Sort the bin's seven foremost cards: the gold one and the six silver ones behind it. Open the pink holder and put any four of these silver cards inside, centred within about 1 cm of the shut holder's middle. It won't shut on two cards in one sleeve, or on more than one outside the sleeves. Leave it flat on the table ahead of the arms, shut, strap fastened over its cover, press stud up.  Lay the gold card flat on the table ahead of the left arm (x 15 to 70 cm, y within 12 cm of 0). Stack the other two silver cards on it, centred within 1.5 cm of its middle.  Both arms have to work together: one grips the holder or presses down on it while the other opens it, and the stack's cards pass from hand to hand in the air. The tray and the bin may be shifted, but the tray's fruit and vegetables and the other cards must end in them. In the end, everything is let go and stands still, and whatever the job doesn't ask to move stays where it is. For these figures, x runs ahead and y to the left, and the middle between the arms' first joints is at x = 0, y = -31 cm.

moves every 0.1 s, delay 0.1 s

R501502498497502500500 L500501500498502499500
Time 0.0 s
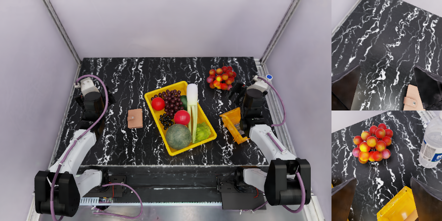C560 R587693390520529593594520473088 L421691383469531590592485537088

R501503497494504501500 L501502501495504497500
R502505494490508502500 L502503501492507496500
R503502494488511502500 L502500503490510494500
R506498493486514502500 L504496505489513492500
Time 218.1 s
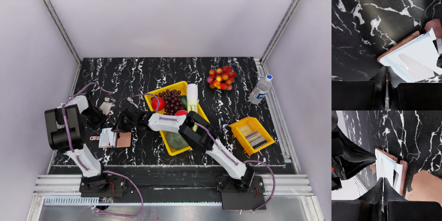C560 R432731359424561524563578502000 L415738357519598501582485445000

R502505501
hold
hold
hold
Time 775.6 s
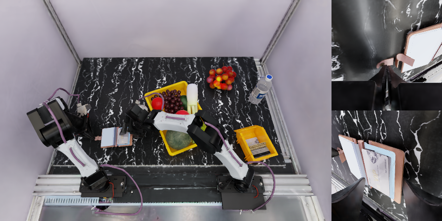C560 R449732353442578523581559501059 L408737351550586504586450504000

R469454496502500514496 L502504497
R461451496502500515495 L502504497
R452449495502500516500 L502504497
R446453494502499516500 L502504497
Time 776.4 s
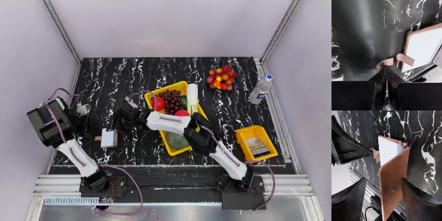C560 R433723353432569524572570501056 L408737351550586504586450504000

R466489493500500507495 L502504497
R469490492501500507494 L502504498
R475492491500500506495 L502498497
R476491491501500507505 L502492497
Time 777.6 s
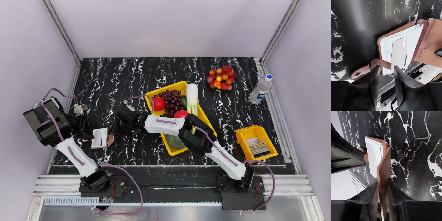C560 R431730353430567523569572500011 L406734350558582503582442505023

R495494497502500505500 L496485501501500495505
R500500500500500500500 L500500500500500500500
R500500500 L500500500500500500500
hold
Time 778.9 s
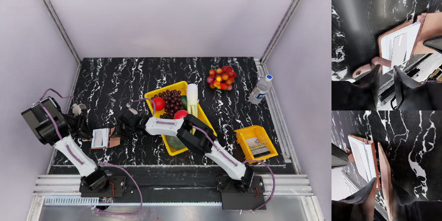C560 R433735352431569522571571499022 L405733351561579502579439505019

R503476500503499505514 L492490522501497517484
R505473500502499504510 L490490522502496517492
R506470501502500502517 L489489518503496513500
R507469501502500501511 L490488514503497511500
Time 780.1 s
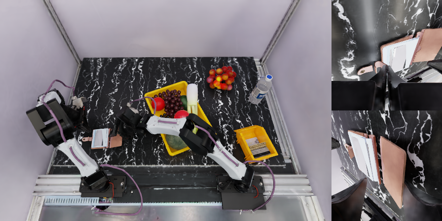C560 R435733350433571521573569500054 L403730358545589506589454507000

R498468505504500505500 L501504497
R497474504503500505500 L502503497
R498486503502500503500 L502503497
R499499502 L502503497
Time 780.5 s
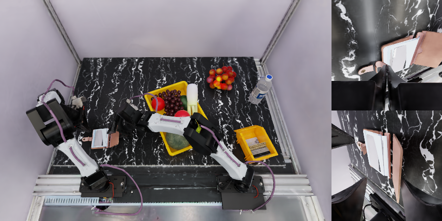C560 R435724351430568522570572501054 L403730358545589506589455507000

R499506501 L502503497
R499507500 L502503497
R499507500 L502503497
R499507500 L502502498
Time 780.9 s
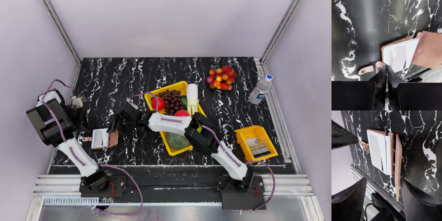C560 R435723352429567523569572502054 L403730358545589506589454508000

R499506500 L501501498
R499506500
R499506500
R499506500
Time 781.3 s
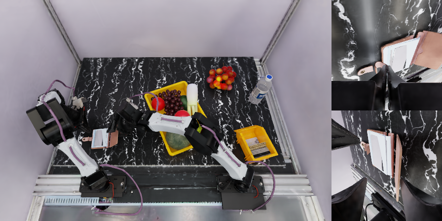C560 R435723352429567523569572502054 L404731358546589505588454508000

R500507500
R500507500
R500507500
R501507499
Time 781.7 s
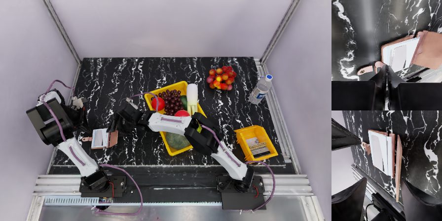C560 R434723352429566523569573502054 L404731358546589504588454508000

R501504499
hold
hold
hold
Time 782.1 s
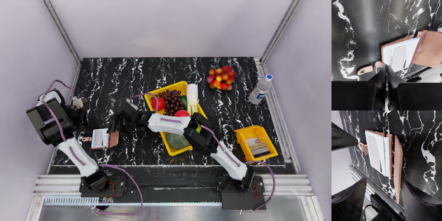C560 R434724352429567523569572502054 L404731358546589504588454508000

L502505499500501501500
L504510497
L505514496500501502500
L505517496501501503500
L502516500502501504500
L499514503502501504500
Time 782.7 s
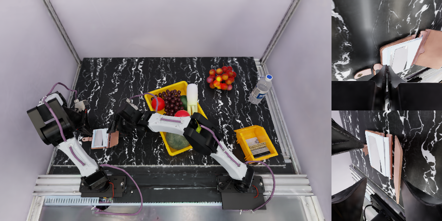C560 R434724352429567523569572502054 L406734355547588503588453508000

L497512505502500504500
L496513505502500504500
R496499499500501498500 L497512503501500503500
R491498499500501496500 L498509501
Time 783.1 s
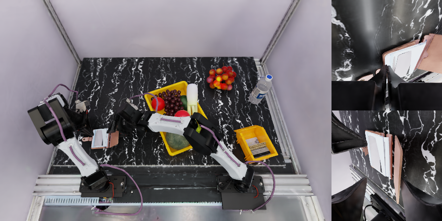C560 R434724352429567523569572502054 L405737356546589504588454507000

R486495498500501495500 L498506501
R484495498500501496500 L499505501
R486499493499500496500 L499505500
R487502490498500496500 L499505500
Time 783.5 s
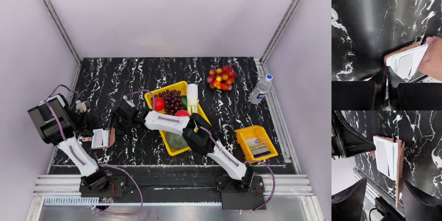C560 R430721354430567525570572502054 L405737356546589505588454507000

R486503491498500498500 L499504500
R484502492498500500500 L499504500
R484502492497500502500 L499504500
R483501493497501503500 L499503500
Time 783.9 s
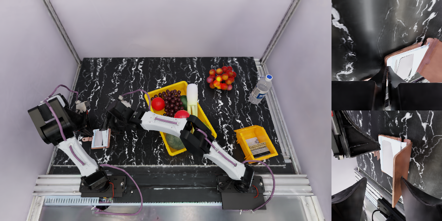C560 R426720353430567525570572503054 L405738356545589505589454508000

R487501493497501502500 L500503499
R491501493 L500503499
R494500493 L500503499
R496500493 L500503499
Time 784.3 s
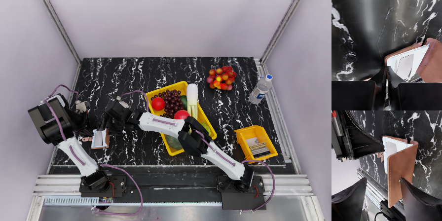C560 R423720353429566525569573502054 L405738356545589504589454509000

R496500494 L500503499
R496500494 L500503499
R496501494 L500503499
R498502496 L500503499
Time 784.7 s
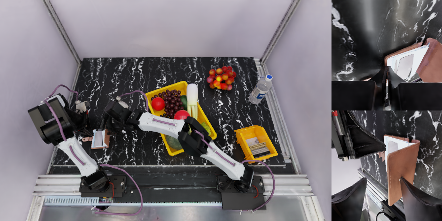C560 R422719352429566524568573501054 L405738356545589504589454509000

R500503498 L500503499
R501502500 L500503499
L500503499
L500503499
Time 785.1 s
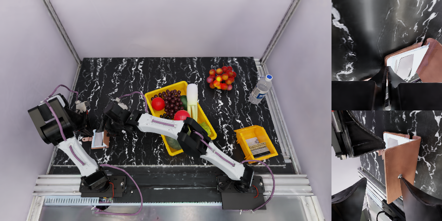C560 R422720351429567523568573500054 L405738356545589504589455509000

L500503499
L500503499
L500503499
R494500500501500503493 L500503499
R488500499501499507493 L500503499
R483502499501499509490 L500503499
R480504499500499510495 L500503499
R480507497500499509492 L500503499
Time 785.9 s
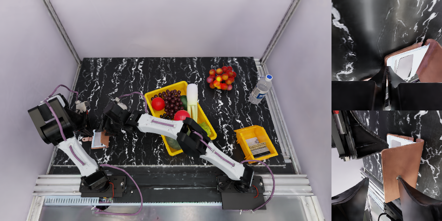C560 R420720352427564524566575501045 L405738356545589504589455509000

R480508495500499509495 L500503499
R480505494500499509489 L500503499
R480501494501498510492 L500503499
R484497495501498508494 L497496499
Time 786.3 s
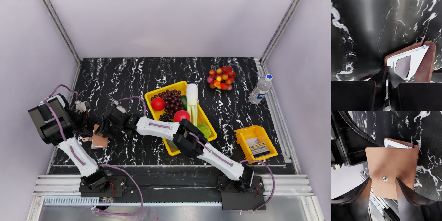C560 R417726351425561524563578499035 L405738356545589504589455509000

R488494497501498507500 L494488499500502500500
R491490497501498506500 L488481499501502498514
R492489497501499505500 L483474498501502496507
R496494497500499503491 L476471496502501491519
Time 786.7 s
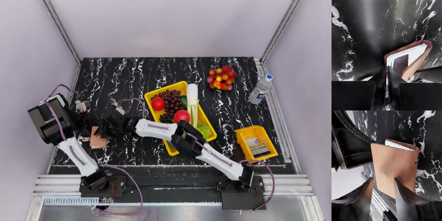C560 R415727351423559525561579500032 L405736356545589504589454508005

R500499497500499501491 L471473491502501487510
R503502497500498499484 L476481483501501484517
R506506498500498497490 L483487479501502484508
R508509498500498495487 L492490480502502485509
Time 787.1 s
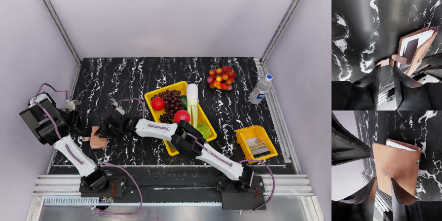C560 R415727351423559525560580500018 L395732354551586505586449509023

R511513498500499494493 L495490484503502487505
R512515498500499494494 L491492491504499491500
R512516498501498494500 L489493495504497494500
R513518498501498494500 L487495498504495495500
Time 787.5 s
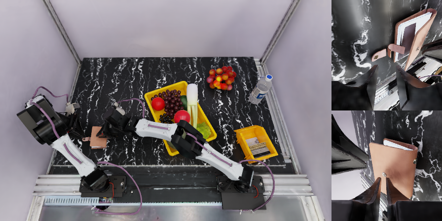C560 R416729351424560524562578499006 L396731350558581500581442504029

R500500500500500500500 L500500500500500500500
R500500500 L500500500
hold
R500498502
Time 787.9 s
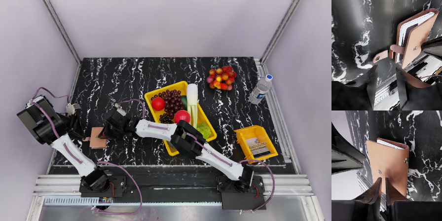C560 R417730351425562524563577499005 L396733349558581499581442504029

R500499501 L500497499
L500497499
R500498501 L500497499
R500499502 L500497499
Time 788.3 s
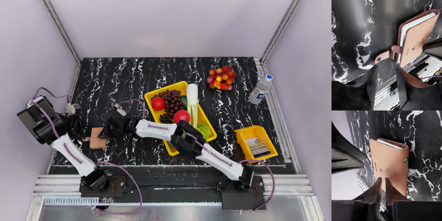C560 R417730351425561524563578499005 L396733349558582499582442503029

L500497499
L500497499
L501497500
R502501499 L501497500
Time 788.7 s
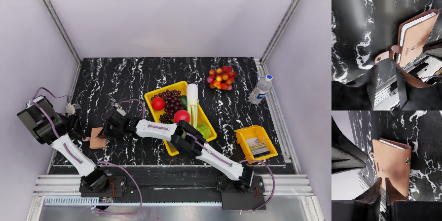C560 R416730351424560524562578499005 L396733349558582499582442503029

R502502499 L501497500
R502502499 L500498500
L499498501
R500497500 L499499502
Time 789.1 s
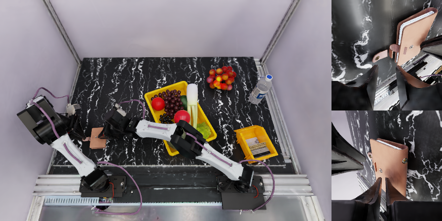C560 R416731351424561524563578499005 L396732349558581499581442504029

R500497500 L499499502
R500497500 L499499502
R500498500
R500498500
R502496500500499498495 L501496501501498503500
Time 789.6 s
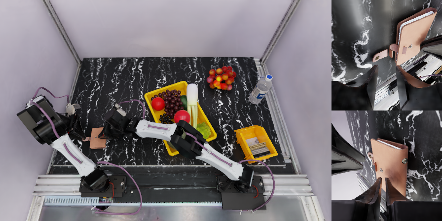C560 R416731351424561524563578499005 L396732349558581499581442504029

R504495500501499497495 L502493501501497505500
R507494499501499496500 L503489501502495508500
R507490500501498497500 L504487500503495510500
R508487500502498497500 L504487500503495511500
